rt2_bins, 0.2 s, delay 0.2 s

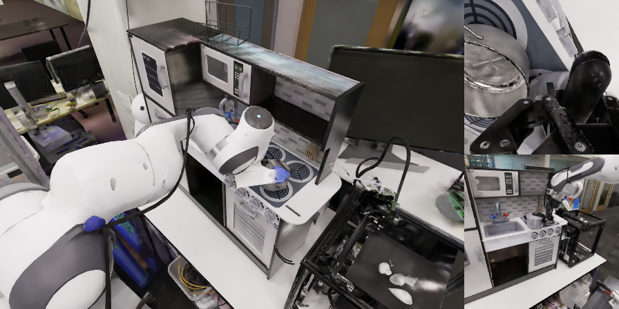R 634 20 585, 26 26 -93, -72 70 -1, 39. Camera 109 -306 1237, 60 43 -68, 58 -81 0

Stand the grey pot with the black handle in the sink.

0 128 128 128 128 128 128 142
